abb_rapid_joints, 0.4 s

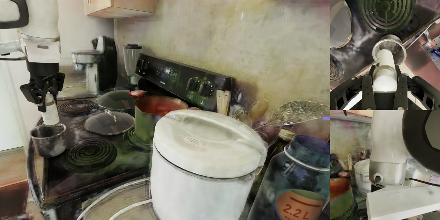R joints 12 -35 14 -149 23 115 52, 310 214 166, -8 23 -97, -65 -75 -12, 42. Camera 352 -399 392, 50 77 -39, 85 -52 8
MoveAbsJ [11.7,-34.6,13.6,-149.2,23.1,115.1,52.3], vmax, fine, tool0;
g_MoveTo 42.3;

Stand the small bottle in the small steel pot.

MoveAbsJ [12.2,-39.9,15.6,-153.0,24.5,115.9,57.2], vmax, fine, tool0;
g_MoveTo 2.5;
